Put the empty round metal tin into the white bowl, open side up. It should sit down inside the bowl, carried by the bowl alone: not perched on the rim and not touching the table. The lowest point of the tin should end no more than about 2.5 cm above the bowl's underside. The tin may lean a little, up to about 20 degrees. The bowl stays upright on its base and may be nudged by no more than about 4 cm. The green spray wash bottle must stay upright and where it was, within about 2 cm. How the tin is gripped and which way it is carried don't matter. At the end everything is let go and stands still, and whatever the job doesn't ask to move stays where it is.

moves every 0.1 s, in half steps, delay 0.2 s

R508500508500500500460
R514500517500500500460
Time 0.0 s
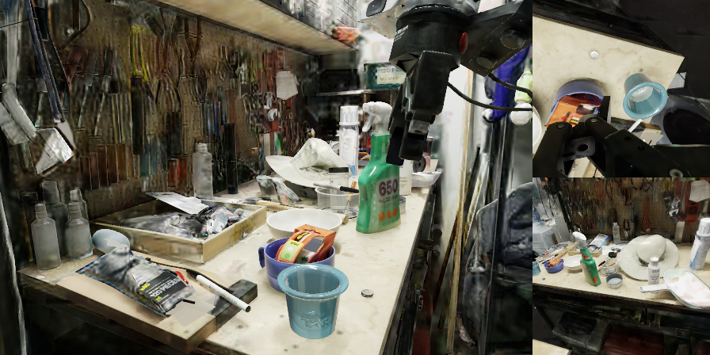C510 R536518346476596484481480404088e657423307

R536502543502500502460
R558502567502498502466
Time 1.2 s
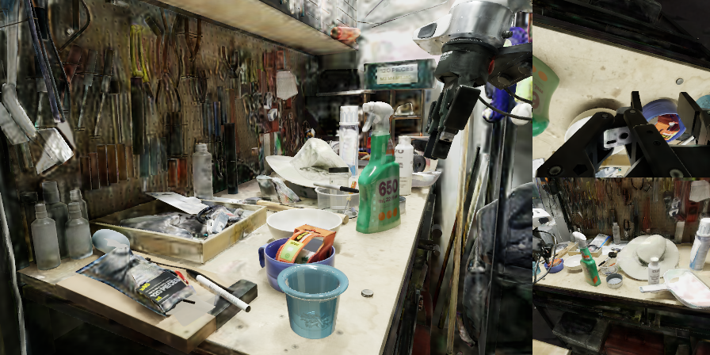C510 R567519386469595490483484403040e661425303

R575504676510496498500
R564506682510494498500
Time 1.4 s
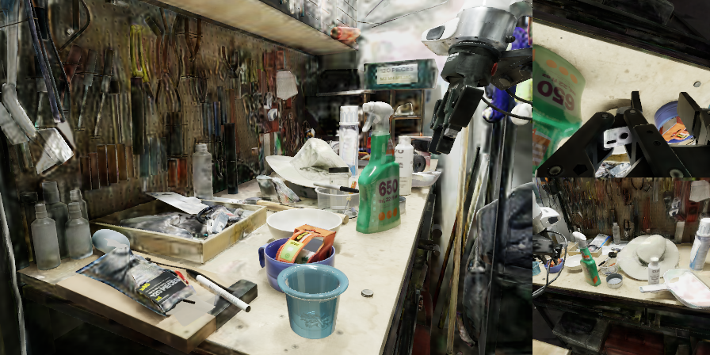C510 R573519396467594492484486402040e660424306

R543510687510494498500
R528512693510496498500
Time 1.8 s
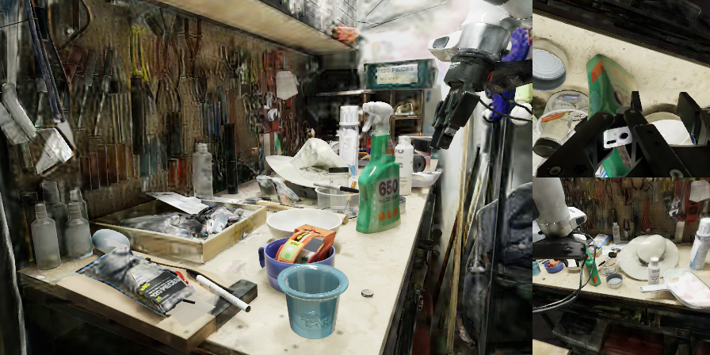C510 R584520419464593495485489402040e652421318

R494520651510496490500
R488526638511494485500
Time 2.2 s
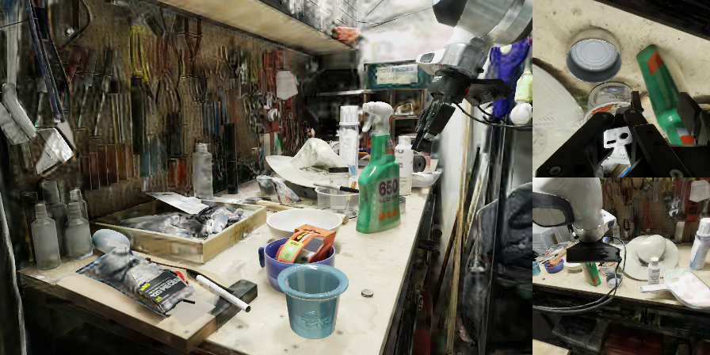C510 R583523441459591497485490402040e628418334

R477570614505494487500
R474588611502496489500
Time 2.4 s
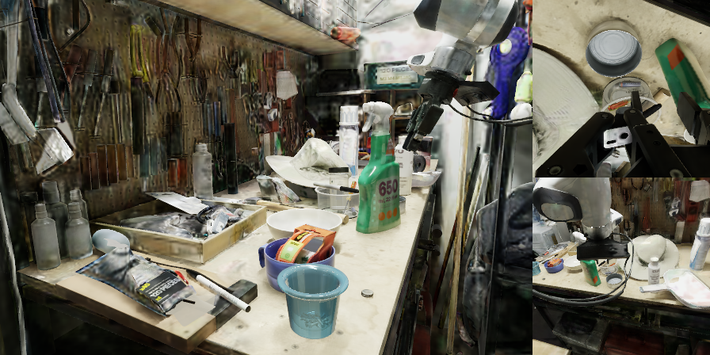C510 R581524448460592499486493401040e612419338

R483596588500496490500
R485590569499496494500
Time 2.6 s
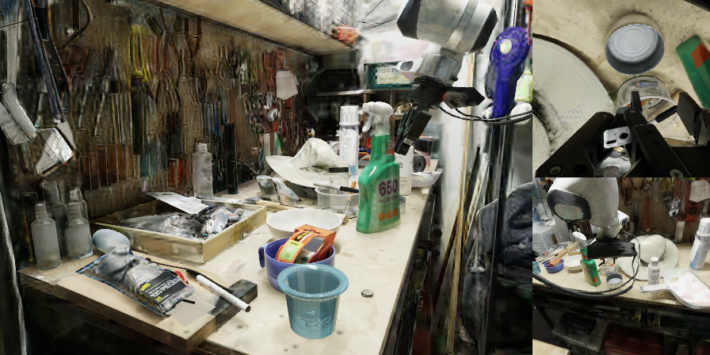C510 R578528455462592501486495401040e600424343

R488564548
R492538537
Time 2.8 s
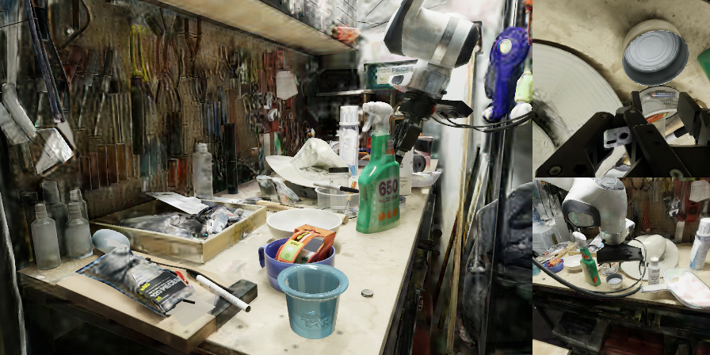C510 R577536461464593501486496401040e592430349

R494514526
R493498522
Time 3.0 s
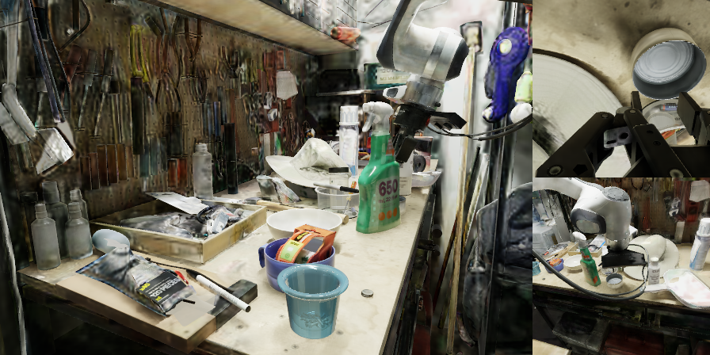C510 R577542463466594500487495401040e588434353

R492490518
R491490516
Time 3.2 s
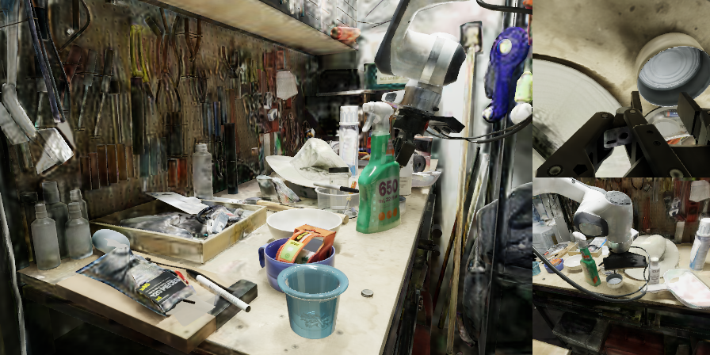C510 R577544464467594500487495401040e587435354

R491492514
R491492512
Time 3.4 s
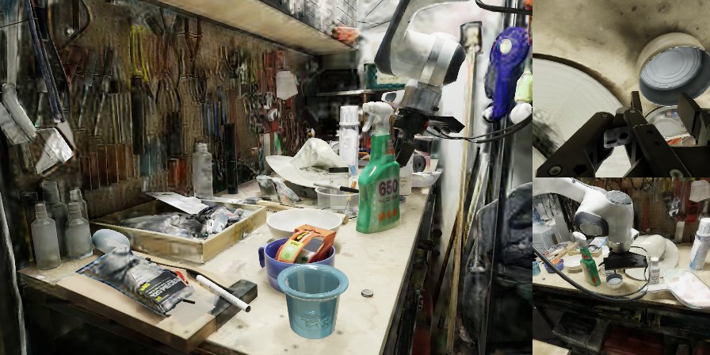C510 R577544464467594500487495401040e587435354

R494494512
R496498509
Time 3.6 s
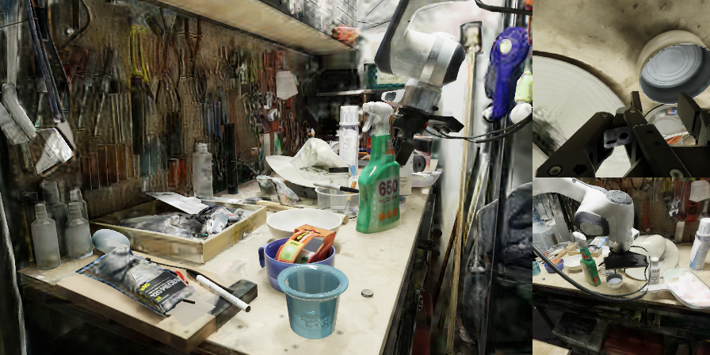C510 R576543465466594500487495401040e587435354

R499500504
R498502502
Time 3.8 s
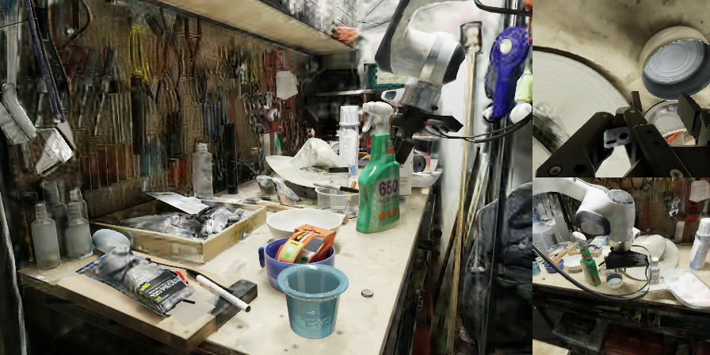C510 R576543465465594500488495401040e587436355

hold
hold
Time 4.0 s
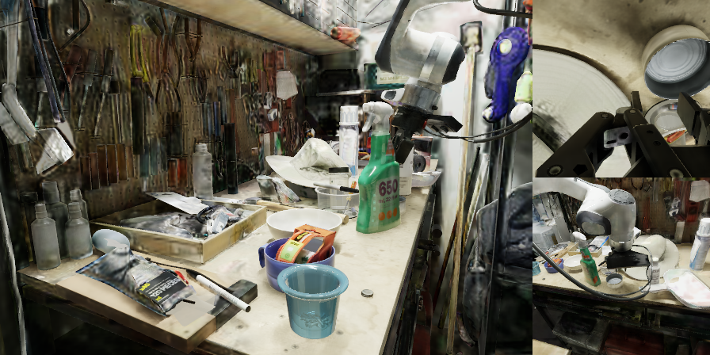C510 R576543466464593500488495401040e587436355

hold
hold
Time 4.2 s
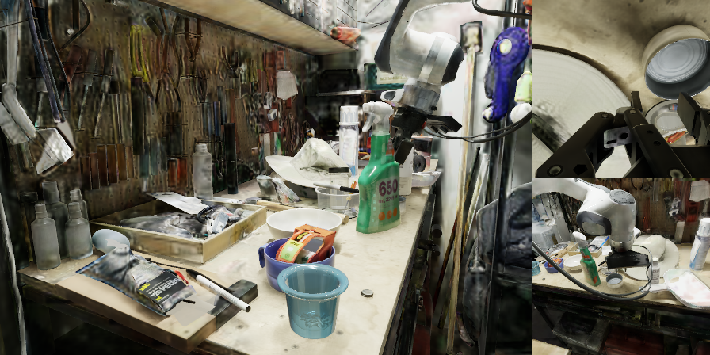C510 R576543466465594500488495401040e587436356

hold
R500506498
R498512498
R495532497
R495550497
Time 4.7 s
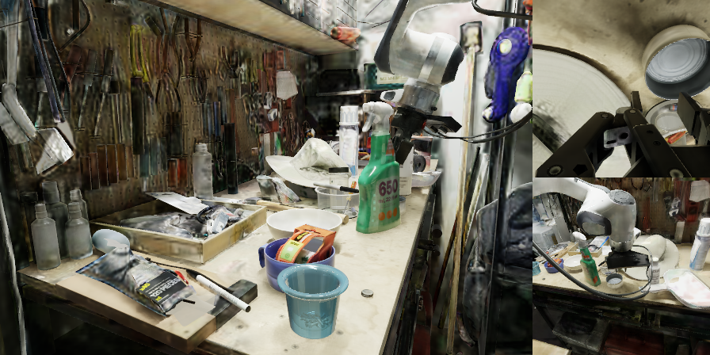C510 R575543466465593500488495401040e587436356

R498564498
R502572502
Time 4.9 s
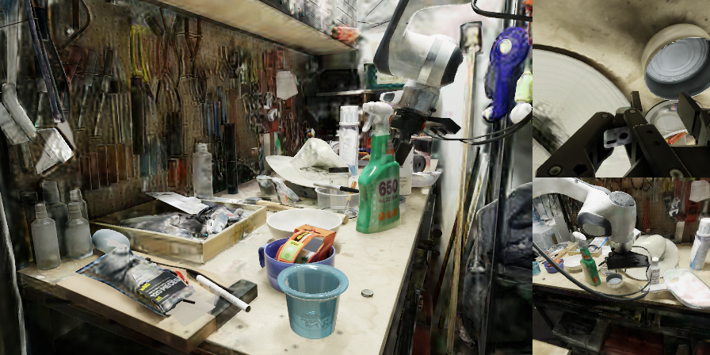C510 R575545466464593499488495401040e587437356

R507564503
R507556503
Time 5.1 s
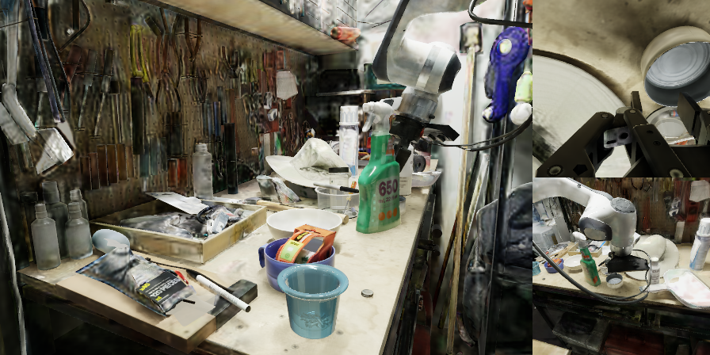C510 R574549465463593498488494401040e586439358

R507538503
R505524503
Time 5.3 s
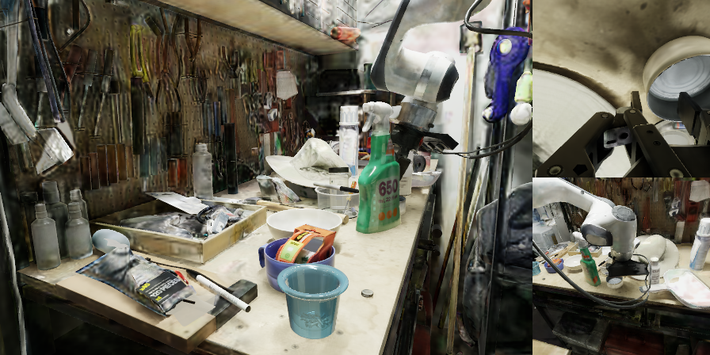C510 R574554465464593498488493401040e585441359

R505512503
R503504503
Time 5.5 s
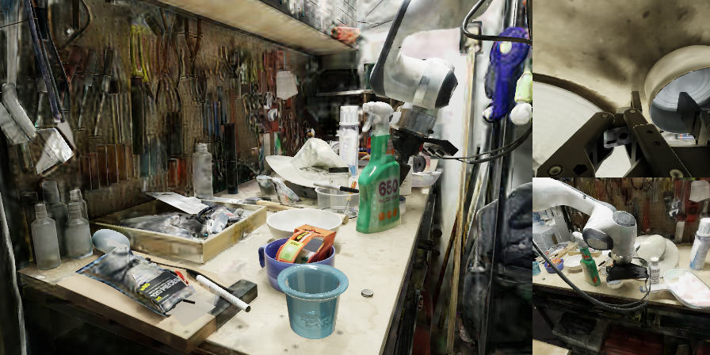C510 R574557465464593498488493401040e584442360

R503502503
R503502503
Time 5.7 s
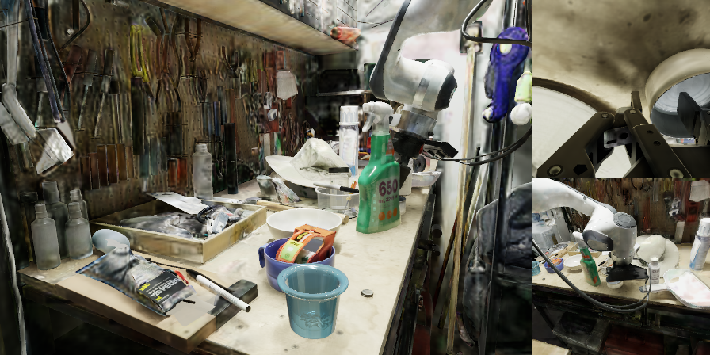C510 R574558465464593498488493401040e584442361

R503502503
R503502503
hold
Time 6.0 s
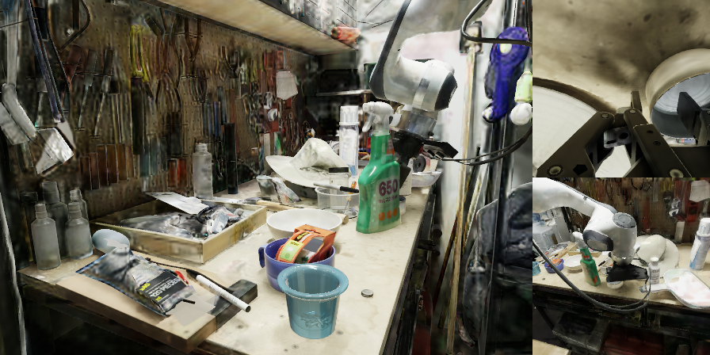C510 R574558465464593498488493401040e584442361

hold
R503500495
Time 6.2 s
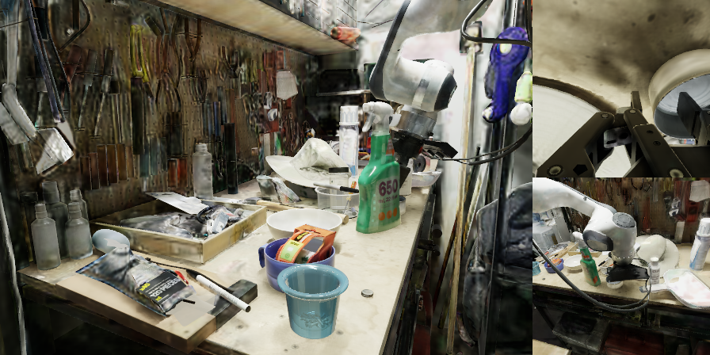C510 R574558466465594499488495401040e584442361

R503498495
R501498496
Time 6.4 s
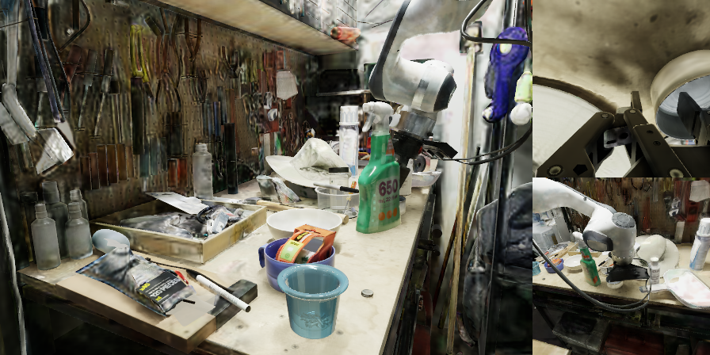C510 R575558466465594500488495401040e584442361

R499496496
R497494497
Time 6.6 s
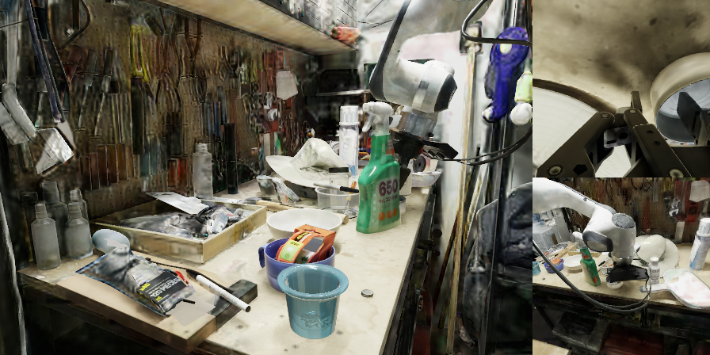C510 R575559466465594500488495401040e584442361

R497494497
R497494497
R497496497
R499498496
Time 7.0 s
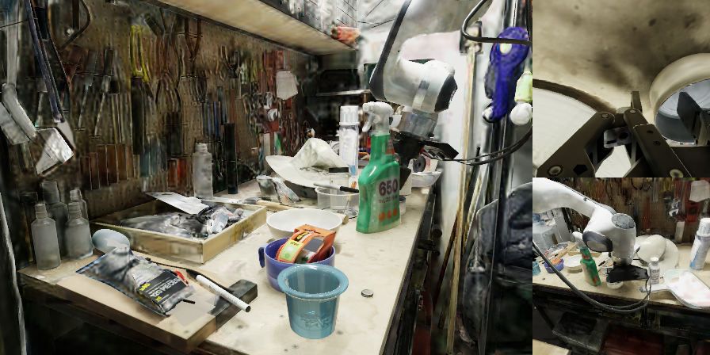C510 R575559466465594500488495401040e584442361

hold
hold
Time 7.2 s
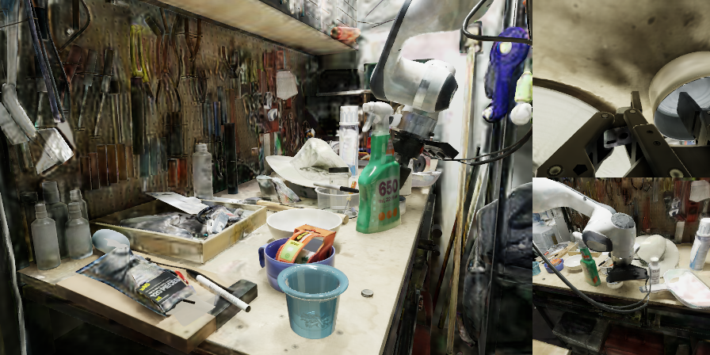C510 R575558466464593500488495401040e584442360

hold
hold
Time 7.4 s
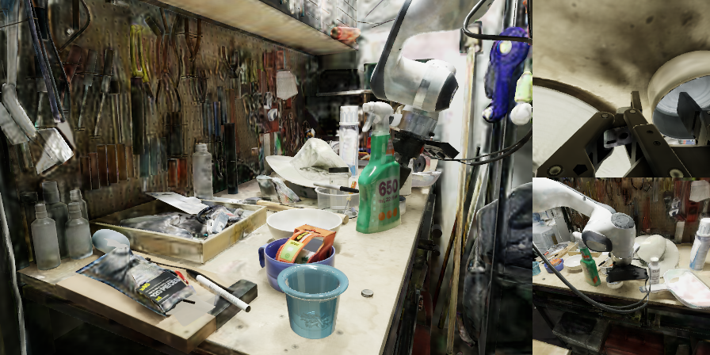C510 R575558466464593500488495401040e584442360

R500500500500500498460
R500500502500500498460
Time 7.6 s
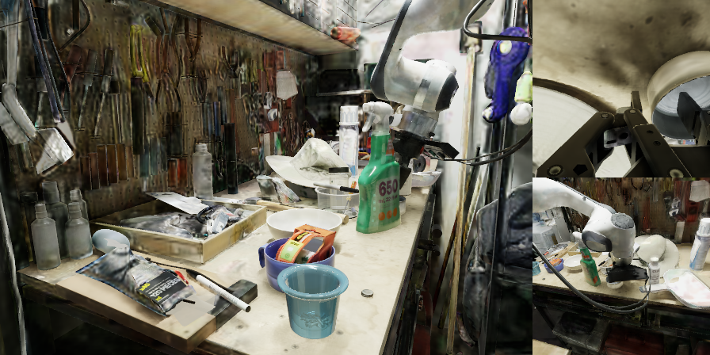C510 R575558465464593500488495401040e584442360

R500500502500500498464
R500500502500500498474
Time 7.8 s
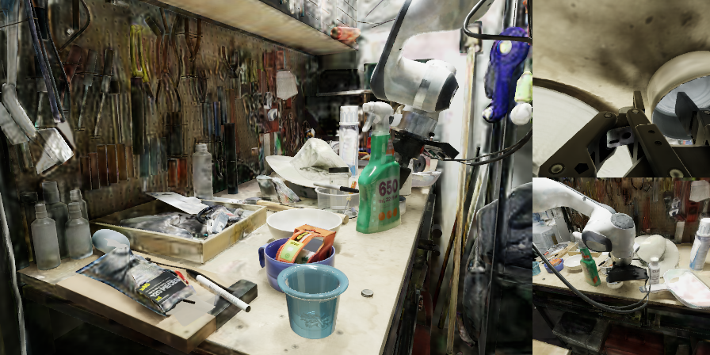C510 R575558465464593500488495401031e584442360

R500500502500500498484
R500500500500500498494
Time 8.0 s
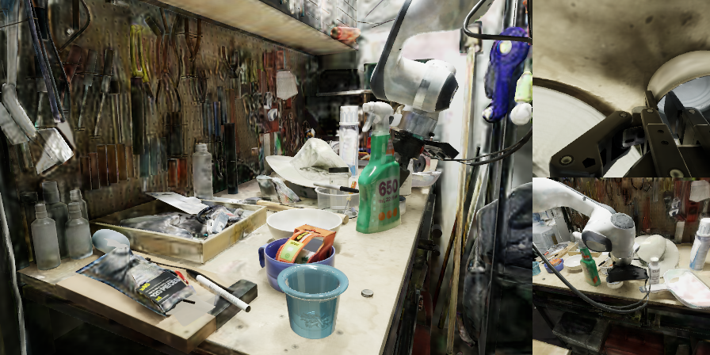C510 R575558465464593500488495401011e584442360

hold
hold
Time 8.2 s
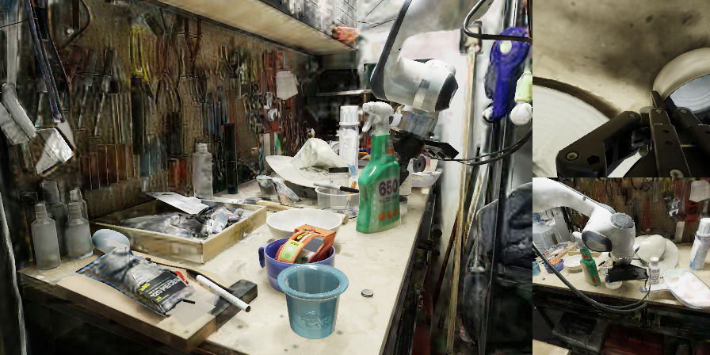C510 R574558465464593500488495401005e584442360

hold
hold
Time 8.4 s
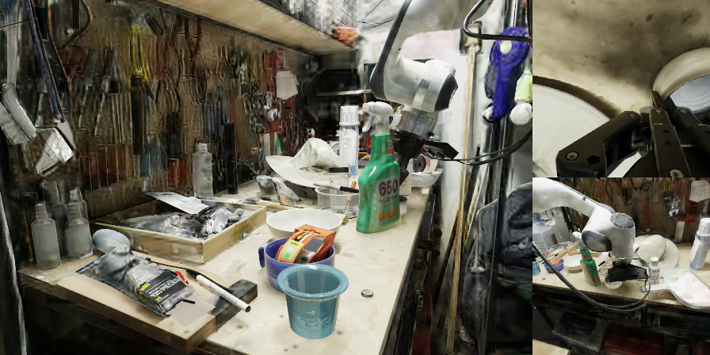C510 R574558465464593500488495401005e584442360

hold
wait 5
R503488503
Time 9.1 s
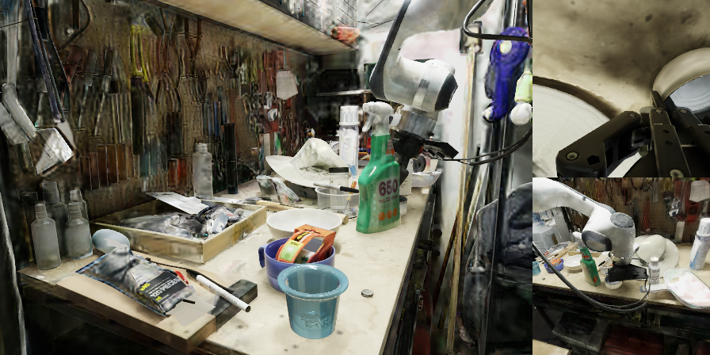C510 R574558465465594500488495401005e584442360

R503476503
R507444515
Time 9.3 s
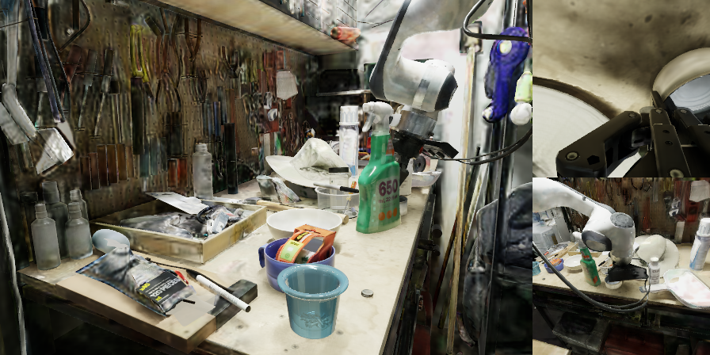C510 R575558465465594500488495401005e584442360

R507412523
R501372533
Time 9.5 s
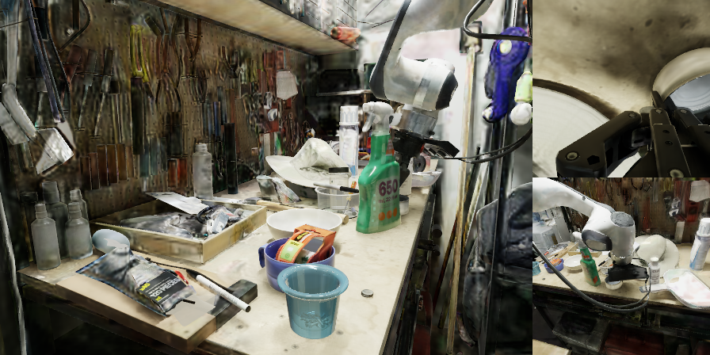C510 R576557466466594500488496401005e584441360

R494346538497502507496
R470342529497512507496
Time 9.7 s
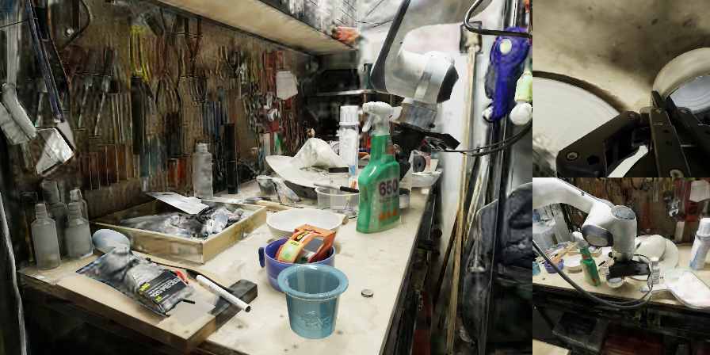C510 R577552468468595501487497401005e585440359

R447350520497522507496
R412368493497534507496
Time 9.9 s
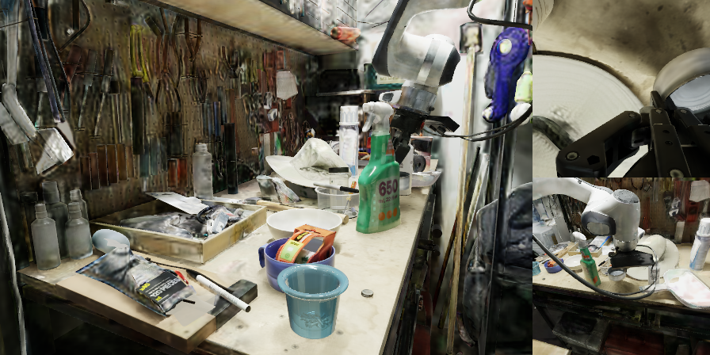C510 R577541471467595502486497401005e588437358

R385384473497544505496
R363404449497554505496
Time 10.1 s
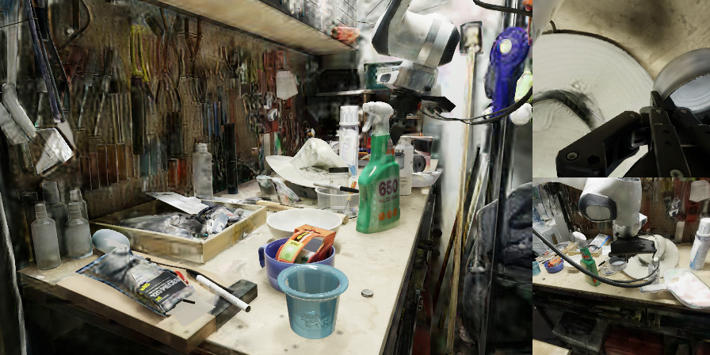C510 R574529474467594505479497402005e590434355

R353420433499562504496
R355440412497568505496
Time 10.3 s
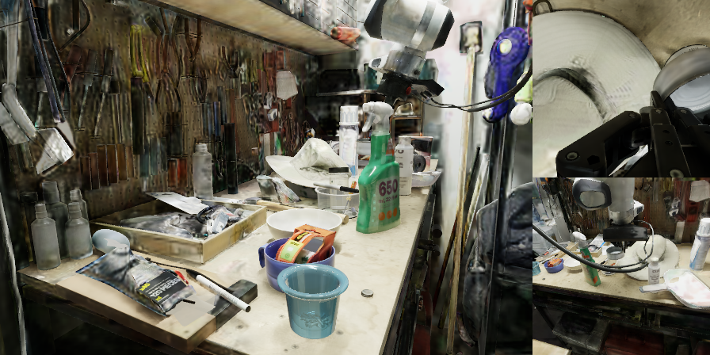C510 R566520473467594508468497405005e590431350

R362456400497570507496
R372470390496572509496
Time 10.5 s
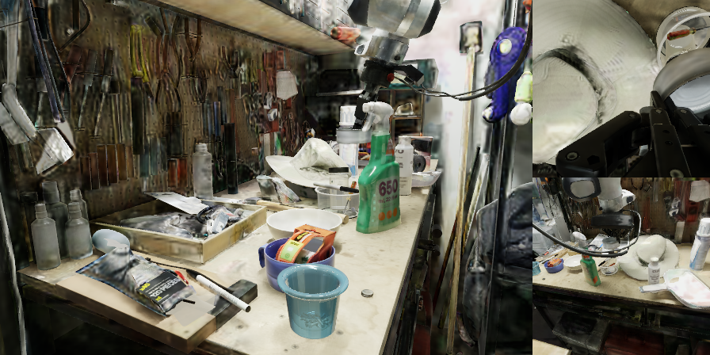C510 R554513469470594514453499412005e590428343

R380480386496574509496
R390492377496574509496
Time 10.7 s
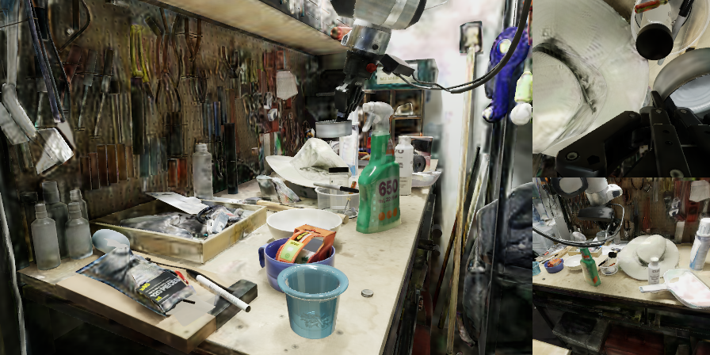C510 R543509463474594521437500422005e591425336

R395500372496576509496
R412516364498574509496
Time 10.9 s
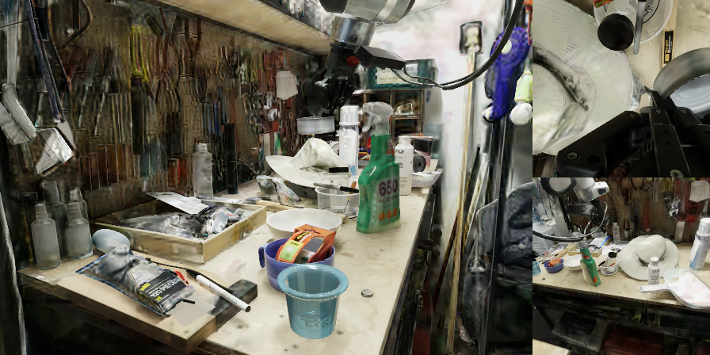C510 R533506455478594526423499436005e592422329

R428530363499572506496
R464548371502568500496
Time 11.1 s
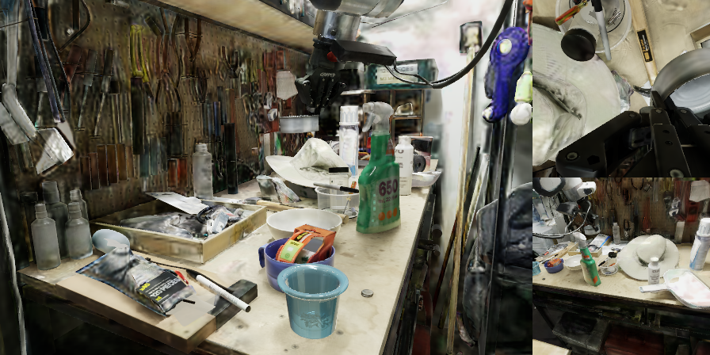C510 R524506444481594528412497452005e593421323

R494560382505564497496
R529580395507560496496
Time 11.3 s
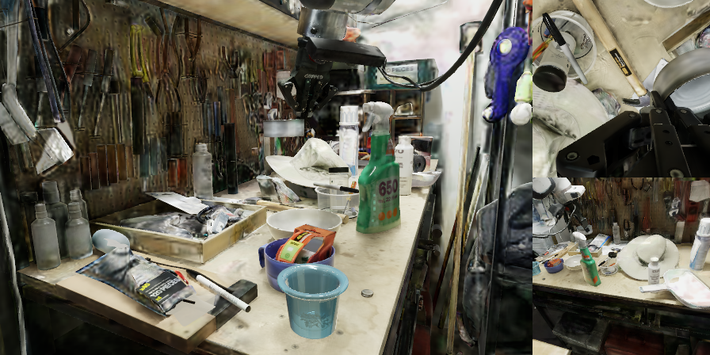C510 R517509432483594529406493467005e592421316

R554596406509558496496
R571602424509546496496
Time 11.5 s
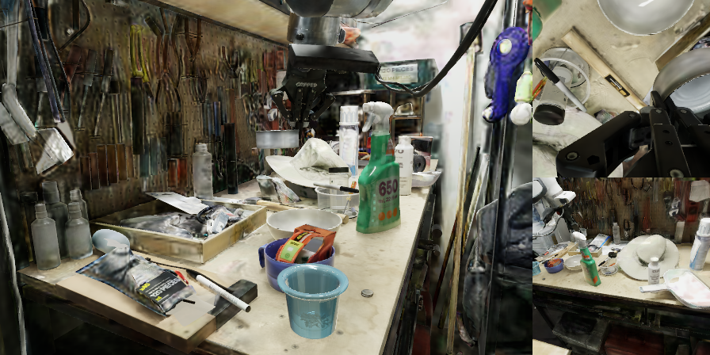C510 R514514422488595530402494482005e589423308

R575602442510536498496
R567586462508522500496
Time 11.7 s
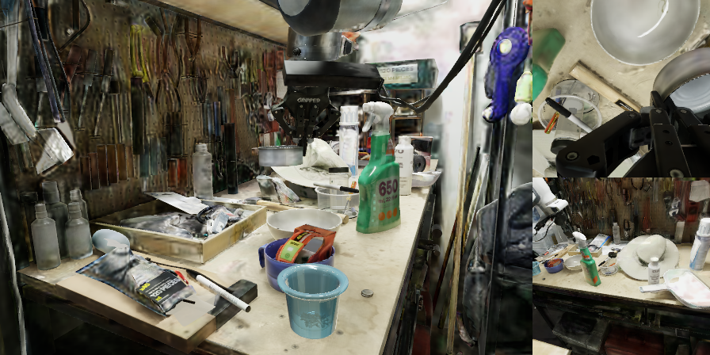C510 R517522413494595531400495495004e586425300

R553574473506514501496
R536556486504508501496
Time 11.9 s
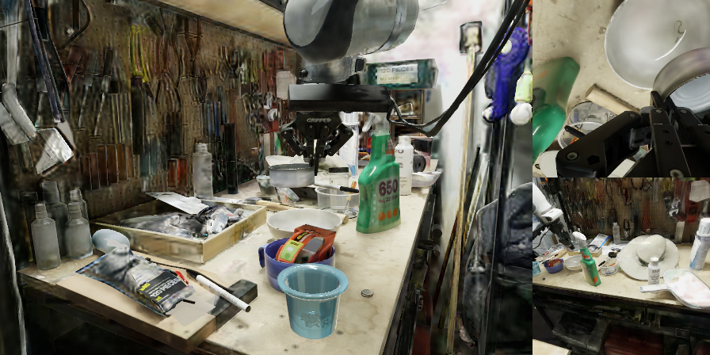C510 R522530409497594533400496503004e584427294

R521540491502506502496
R508522498
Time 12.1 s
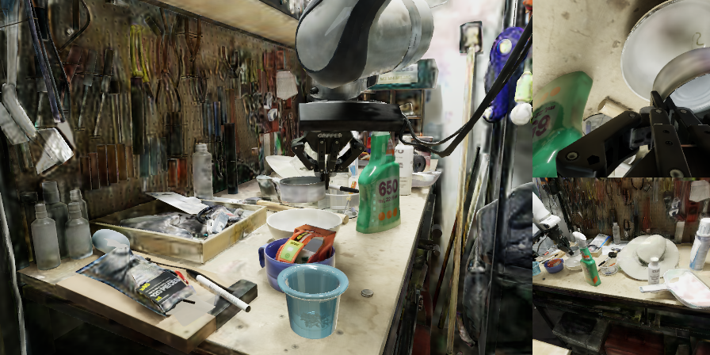C510 R526536406499594534400497505004e584428292

R502510502
R501504504
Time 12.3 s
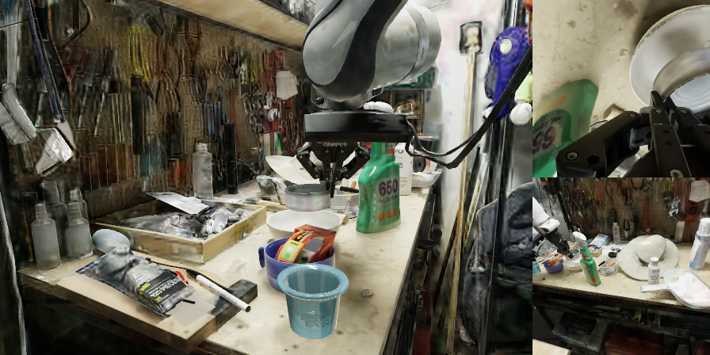C510 R528539405499594535400497506004e583428291

R501504506
R501504506
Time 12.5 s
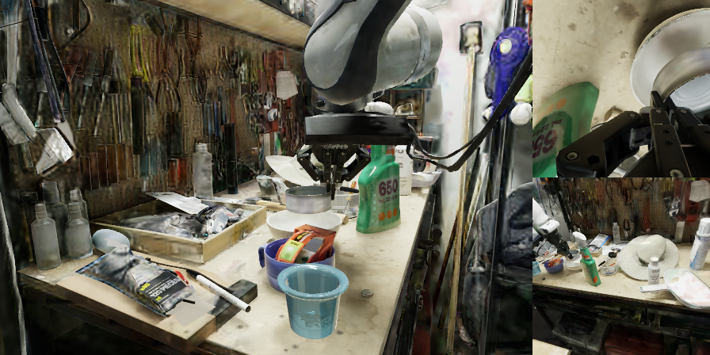C510 R528539405499594535400497506004e583428291

R501504506
R501504506
R503502505
